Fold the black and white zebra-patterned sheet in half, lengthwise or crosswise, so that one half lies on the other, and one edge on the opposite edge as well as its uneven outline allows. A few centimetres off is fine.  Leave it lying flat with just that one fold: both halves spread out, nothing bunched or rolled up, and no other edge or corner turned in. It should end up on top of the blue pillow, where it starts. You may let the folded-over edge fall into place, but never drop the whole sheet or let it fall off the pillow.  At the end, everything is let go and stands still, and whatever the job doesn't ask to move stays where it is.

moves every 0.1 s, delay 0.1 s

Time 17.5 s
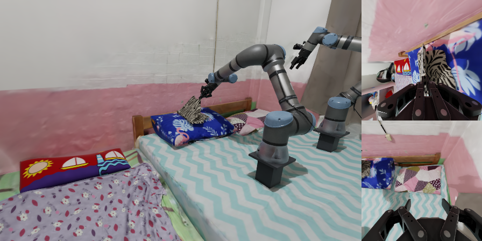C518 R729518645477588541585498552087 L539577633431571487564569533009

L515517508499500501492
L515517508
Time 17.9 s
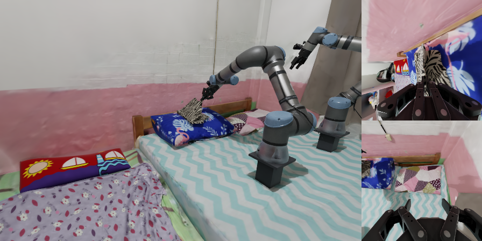C518 R729518645477588541585498552087 L542581635430570486563570533009

L513518506
L512519506499501500492
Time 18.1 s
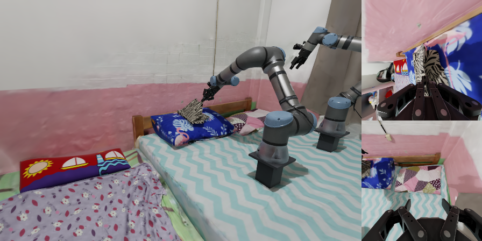C518 R729518645477588541585498552087 L544583636430570486563570533009

L511520506
L511520507
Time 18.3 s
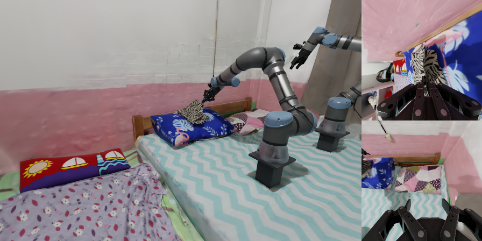C518 R729518645477588541585498552087 L545585636430570486563570532009

L511521506
L511521506
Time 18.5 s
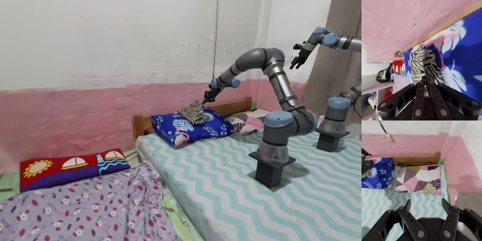C518 R729518645477588541585498552087 L547588637430570486564570532009

L511519506
L509519505
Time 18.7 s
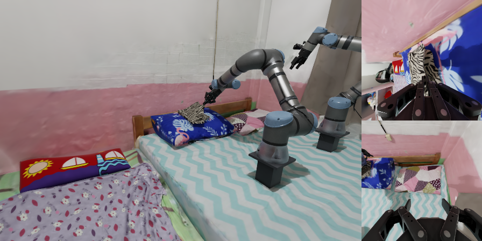C518 R729518645477588541585498552087 L548590638430570486564570532009

L508518505
L506517504
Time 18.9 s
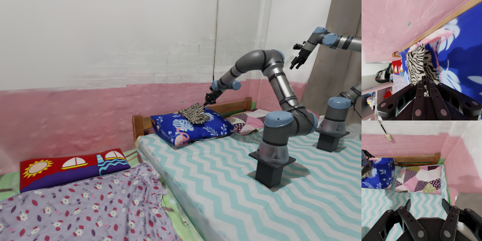C518 R729518645477588541585498552087 L549593639430570486564570532009

L505515503
L504514503
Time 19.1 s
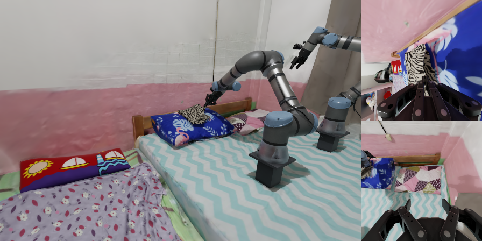C518 R729518645477588541585498552087 L550595639430570486564570532009

L503513503
L503512502
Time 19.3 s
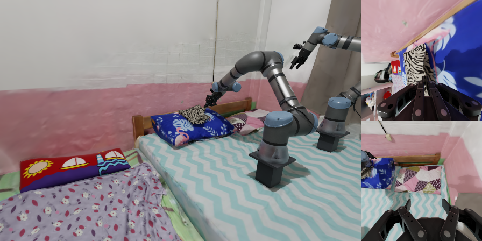C518 R729518645477588541585498552087 L551596640430570486564570532009

L503510502
L503509502
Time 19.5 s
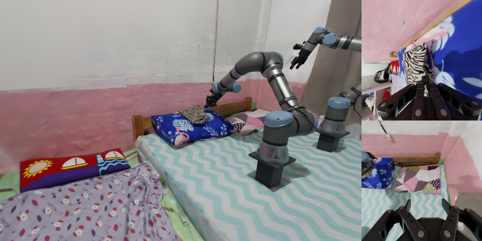C518 R729518645477588541585498552087 L551598640430570486564570532009

L502508502
L502507501
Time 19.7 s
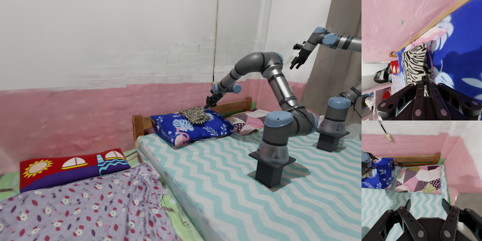C518 R729518645477588541585498552087 L551599640430570486564570532009

L502507501
L502506501
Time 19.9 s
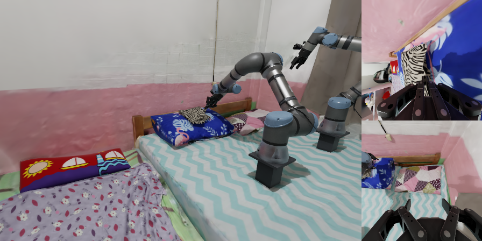C518 R729518645477588541585498552087 L552600640430570486564570532009

L502506501
L502505501
